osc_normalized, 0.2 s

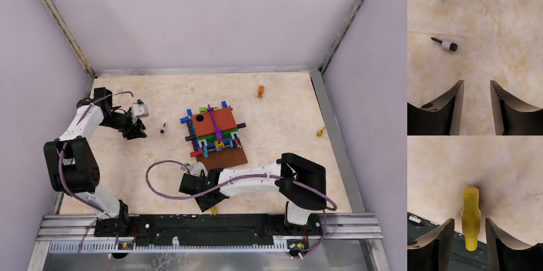R 82 -8 21, 24 15 -96, 51 -86 0, 38. L 337 240 118, 19 -73 -65, -97 -25 -1, 33. Camera -159 -17 945, 49 3 -87, 0 -100 -3

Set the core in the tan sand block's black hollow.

[0.003, 0.005, -0.002, 0.002, -0.002, 0.008, 1.00, 0.000, 0.000, 0.000, 0.000, 0.000, 0.000, 0.23]
